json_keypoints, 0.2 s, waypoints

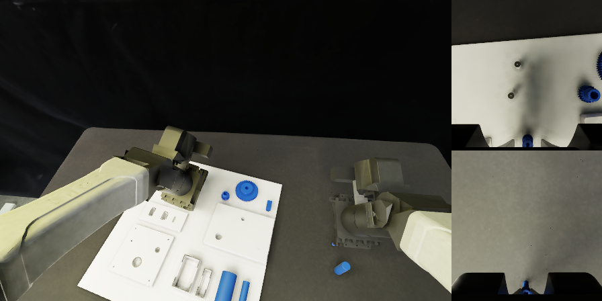R 382 -247 33, 34 1 -94, 1 -100 -1, 10. L 445 117 25, 38 -12 -92, -29 -96 0, 34. Camera 198 -25 569, 62 9 -78, 10 -99 -3
{"right": {"points": [341.2, -248.2, 146.1, 381.7, -232.6, 33.2, 381.8, -262.1, 33.1]}, "left": {"points": [399.1, 131.1, 134.5, 437.4, 91.2, 24.7, 452.9, 142.4, 24.5]}}

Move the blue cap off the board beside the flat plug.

{"right": {"points": [341.2, -248.2, 146.3, 381.7, -237.3, 33.5, 381.9, -257.3, 33.4]}, "left": {"points": [399.0, 131.1, 134.4, 437.8, 92.3, 24.7, 452.6, 141.3, 24.5]}}
